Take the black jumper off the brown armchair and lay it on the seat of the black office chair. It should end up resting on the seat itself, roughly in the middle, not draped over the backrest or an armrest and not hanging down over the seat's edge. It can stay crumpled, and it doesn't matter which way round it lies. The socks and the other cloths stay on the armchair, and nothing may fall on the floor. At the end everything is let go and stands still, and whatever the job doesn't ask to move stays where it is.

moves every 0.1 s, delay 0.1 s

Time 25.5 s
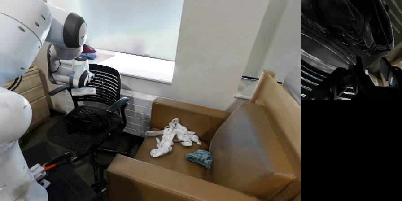C529 R391644494478593531408491462035e425514388

R502500499
hold
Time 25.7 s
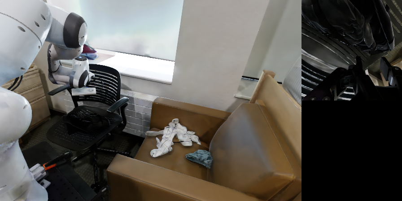C529 R392644494478593531408491462035e425514388

hold
hold
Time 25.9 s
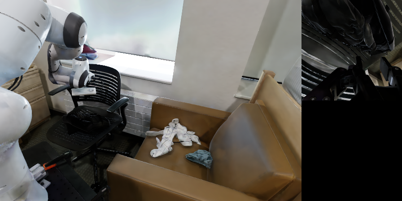C529 R392644494479593530408491462035e425513388

hold
hold
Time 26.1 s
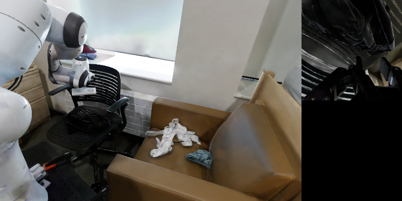C529 R392644494479593530408491462035e425513388

hold
hold
